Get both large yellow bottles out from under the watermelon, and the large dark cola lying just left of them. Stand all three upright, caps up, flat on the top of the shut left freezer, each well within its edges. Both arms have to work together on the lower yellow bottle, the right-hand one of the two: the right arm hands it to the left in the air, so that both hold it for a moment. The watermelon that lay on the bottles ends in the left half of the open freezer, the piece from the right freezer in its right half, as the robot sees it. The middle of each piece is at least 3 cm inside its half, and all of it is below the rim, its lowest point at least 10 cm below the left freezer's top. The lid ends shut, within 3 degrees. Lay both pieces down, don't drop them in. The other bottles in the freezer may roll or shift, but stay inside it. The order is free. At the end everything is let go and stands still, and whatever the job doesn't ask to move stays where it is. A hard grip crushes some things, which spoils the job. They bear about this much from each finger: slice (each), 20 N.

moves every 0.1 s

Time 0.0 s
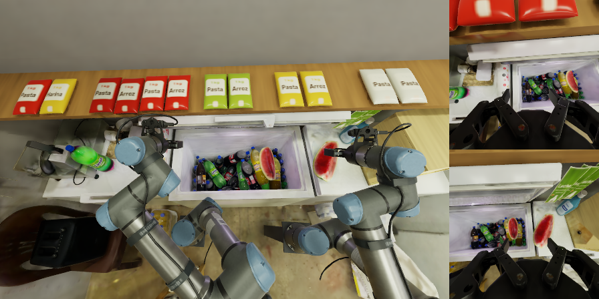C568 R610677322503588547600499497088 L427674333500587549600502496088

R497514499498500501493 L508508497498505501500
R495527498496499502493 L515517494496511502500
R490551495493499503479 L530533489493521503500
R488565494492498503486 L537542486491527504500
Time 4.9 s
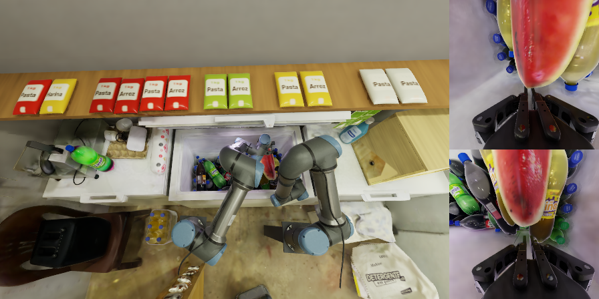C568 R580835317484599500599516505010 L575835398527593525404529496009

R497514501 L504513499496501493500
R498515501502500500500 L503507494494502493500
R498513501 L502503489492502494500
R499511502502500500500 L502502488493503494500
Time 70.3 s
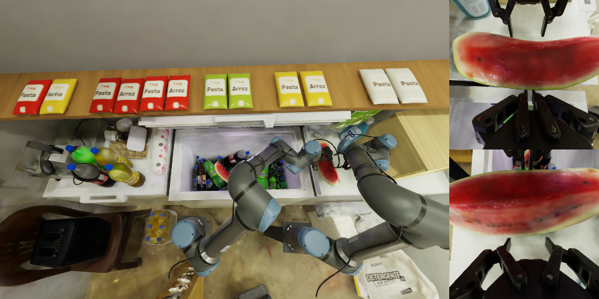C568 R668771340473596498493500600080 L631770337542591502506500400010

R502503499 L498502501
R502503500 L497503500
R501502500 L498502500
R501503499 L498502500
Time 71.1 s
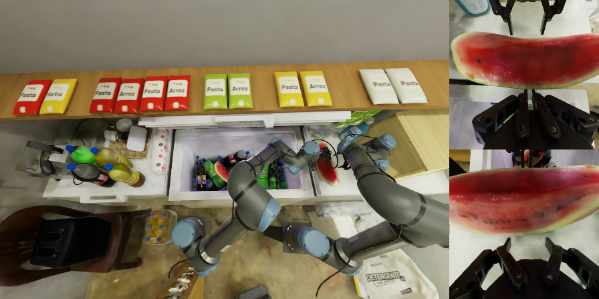C568 R669773340473596498493500600080 L630771337542591502506500400010

R501503498 L498502500
R501503498 L498502500
R500504499 L497501500
R500504499 L497502500
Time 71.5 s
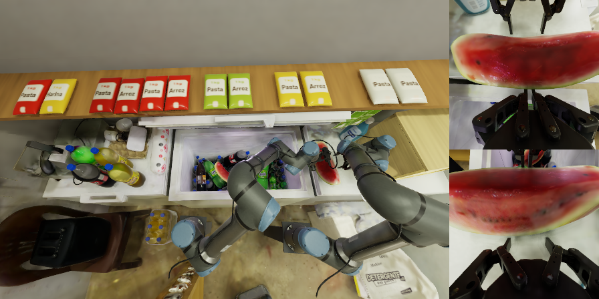C568 R669774340473596498493500600080 L629772337542591502506500400010

R500504499 L497502500
R500504499 L497502500
R500503499 L497502500
R500503498 L498501501
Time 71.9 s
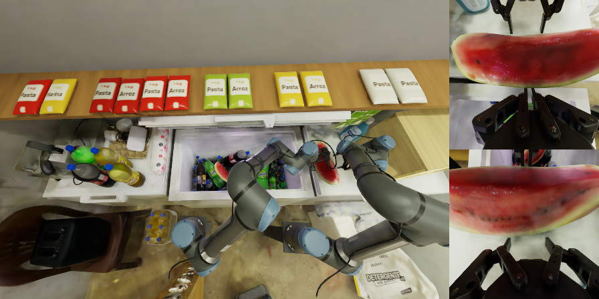C568 R669774340473596498493500600080 L628772337542591502506500400010

R500503498
R500503498
R500503499
R500503499
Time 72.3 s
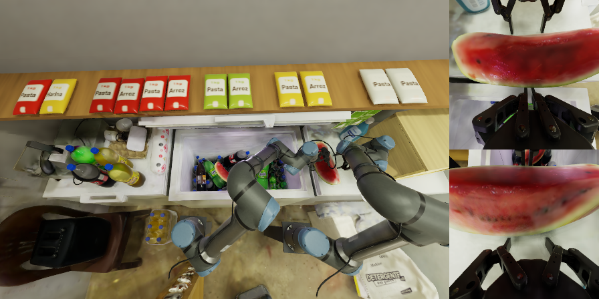C568 R669775340473596498493500600080 L628772337542591502506500400010

R500504499
R500504499
R500504498
R500503498
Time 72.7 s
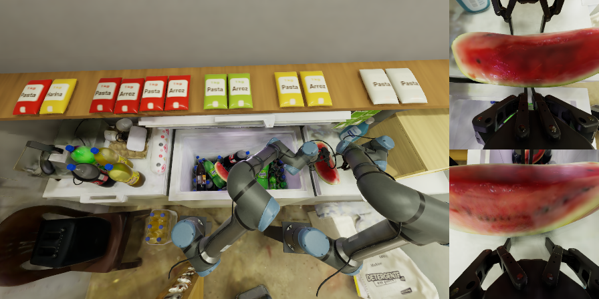C568 R669776340473596498493500600080 L628772337542591502506500400010

R500503498
R500503499
R500504499
R500504499
R500503499
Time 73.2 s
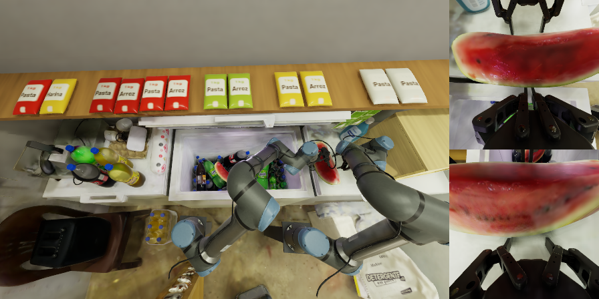C568 R669776340473596498493500600080 L628772337542591502506500400010

R500503498
R500503498
R500500500
hold
R500499500
hold
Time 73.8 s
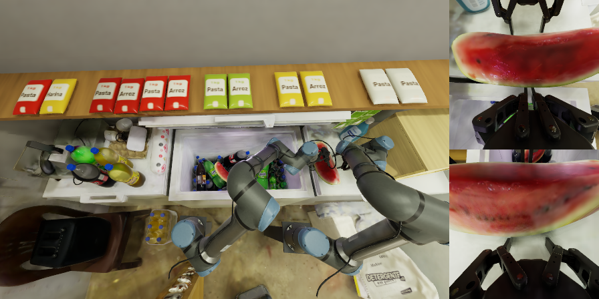C568 R669776340473596498493500600080 L628772337542591502506500400010

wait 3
R498500498
R496500497 L500500499
R494500497 L500501498
R493500498 L500501498
R493500499 L501500499
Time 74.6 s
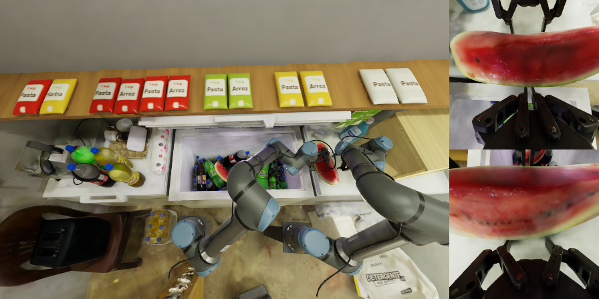C568 R667776339473596498493500600080 L628773337542591502506500400010

R493499499 L502499499
R494499499 L503499499
R495499499 L503500499
R496500500 L504500499
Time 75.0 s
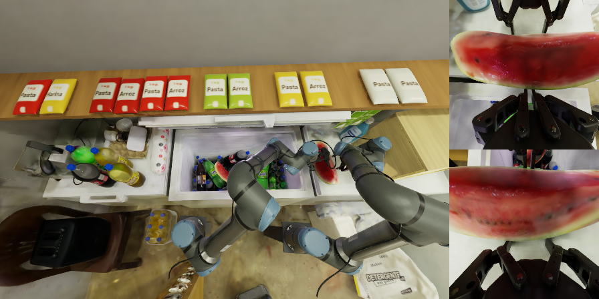C568 R666776339473596498493500600080 L628773337542591503507500400010

R496500500 L504500498
R496500500 L504499498
R496500500 L503499498
R497500500 L503499498
R497500500 L503499498
R497500500 L503499498
R497500500 L503499498
R497500501 L503499498
R497500501 L503499498
R498500501501499501500 L503499498
R498500501501498501500 L503499498
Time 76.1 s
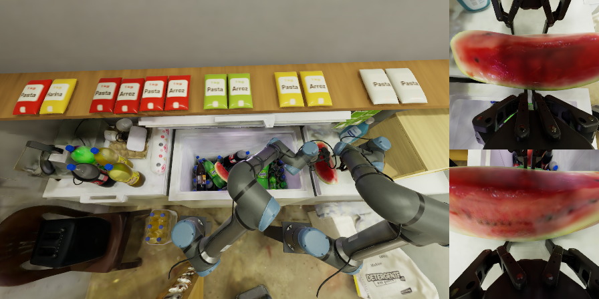C568 R665776339473596498493500600080 L628773337541591503507500400009

R498500501500496501500 L503499498
R497500500500495500500 L503499498
R497500500500495500500 L503499498
R497500500500497500500 L503499498
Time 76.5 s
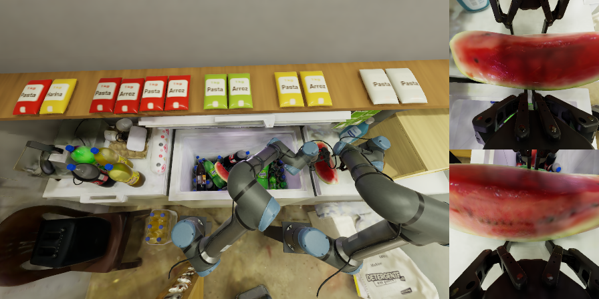C568 R665776339474596497488500599080 L628773337541591503507500400009

R497500500 L503499498
R497500500 L503498498
R497500500 L503498498
R497500500 L503498498
R498500499 L503498499
R498500499 L503498499
R498500500 L503498499
R498500500 L503498498
R498500500 L502498498
L502498498
R498499500 L502497499
R498498500 L502495499
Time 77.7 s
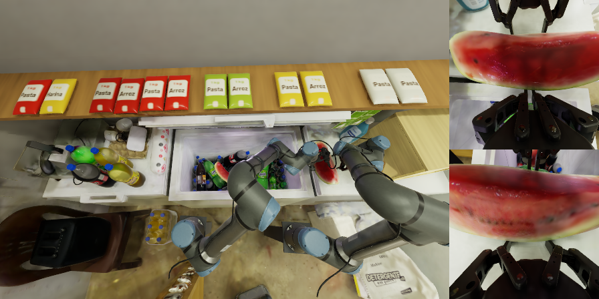C568 R665776339474596496487500599080 L628773337541591502507500400009

R498495500 L502492499
R498493500 L503490499
R499490500 L503487499
R499490501 L503486499
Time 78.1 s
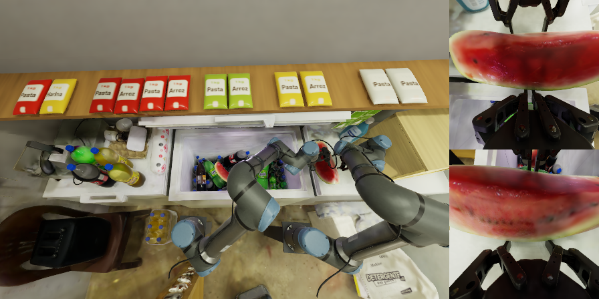C568 R665774339473596496487500599080 L628772337541591502507499400009

R499493501 L503488499
R499497501 L503492500
R499499500 L503495500
R499499500 L503495500
R499499500 L503495499
R499499500 L503495499
R499499500 L503495499
R499499500 L503495499
R495497500 L500494499
R492496500 L497493499
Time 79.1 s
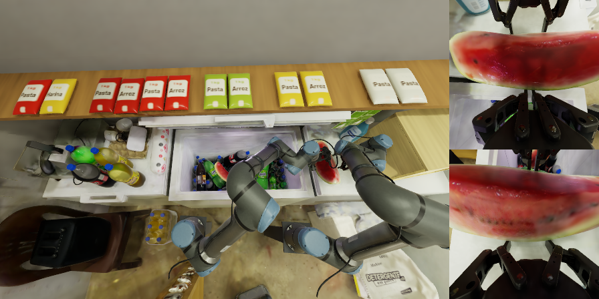C568 R665772339474596496487500599080 L628770336541591502507499400009

R485493500 L490490499
R481491500 L486488500
R478490500 L483487500
R478491500 L483488500
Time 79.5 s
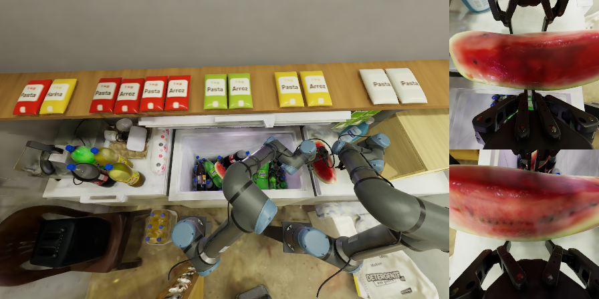C568 R660770339474596496487500599080 L623768336541591502507499400009

R475493500 L480490500
R472494500 L477491501501501499500
R465496499501502501500 L470494502501503499500
R460497498501504501500 L465495503501504499500
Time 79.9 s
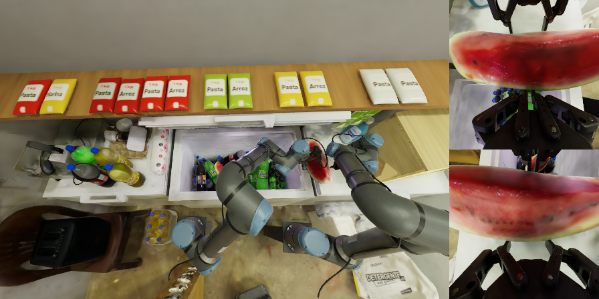C568 R648768338474596497488500599080 L611766337541591502505500400009

R456499498501504501500 L461497503501505499500
R455499498501504501500 L460497503501504499500
R455500499501504500500 L460498503501504499500
R455501499501504500500 L460499504501504498500
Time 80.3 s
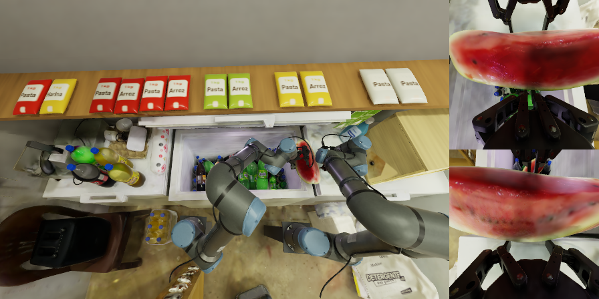C568 R633768338474596499494499600080 L596767338541591500500501400009

R456504501501503500500 L460503505501504498500
R456507501501503501500 L461505505501504499500
R455511503501504501500 L460510508501504499500
R455515504501505501500 L460514510501505499500
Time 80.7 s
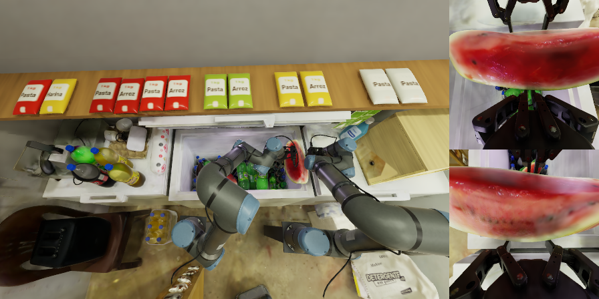C568 R617771338474596501499498600080 L580771340541591499495501400009

R455521507501505500500 L460520513501505499500
R455527508501505500500 L460524514501505499500
R457531510501504500500 L463529516501505499500
R458533511501504501500 L464533516501505499500
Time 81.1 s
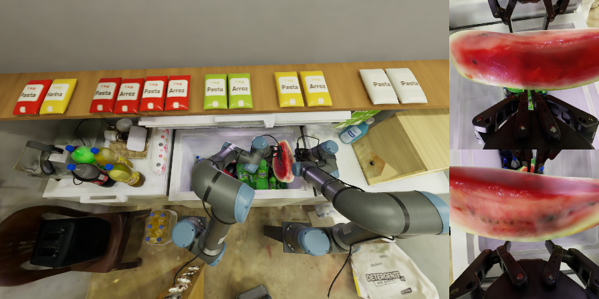C568 R602781341474597504505497600080 L565781346541591497488502401009

R459534512501504501500 L465535517501505499500
R459534512501504500500 L465535516501505499500
R462532511501504500500 L467533515501505499500
R464530510501504500500 L470530514501504499500
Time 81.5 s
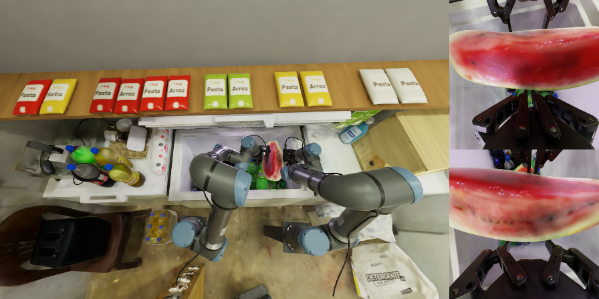C568 R589792345475597506510496599080 L553792351541591496483504401009

R470525509501503501500 L475525512501504498500
R474521508501502500500 L479521510501503499500
R481514506 L487514507
R485510505501501500500 L490510505
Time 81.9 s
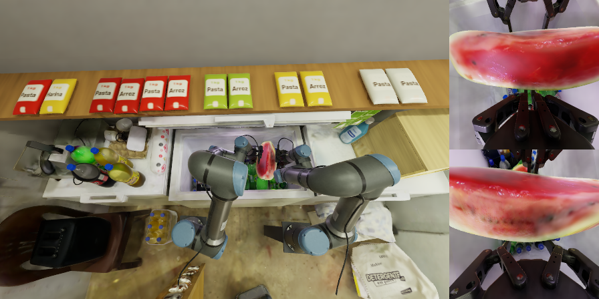C568 R580801348476597508513495599080 L544801355541591496480505402009

R491504503 L497505503
R495501502
R498499501 L502499500
R498499501 L502498500
R498499501 L503498500
R498499501 L503498500
R498499501 L503498500
R498499501 L503498500
R497502502 L502501501500501499500
R497505503 L502504502
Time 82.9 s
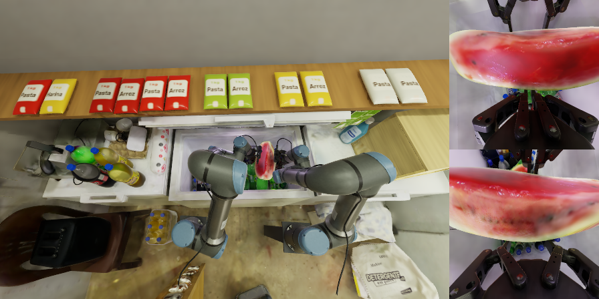C568 R579803348476597508514495599080 L542803356541591496479505402009

R496511506501501501500 L501511506501502499500
R495515508 L501516509
R494523511501502501500 L499525513501503499500
R493529513501502500500 L499530514501503499500
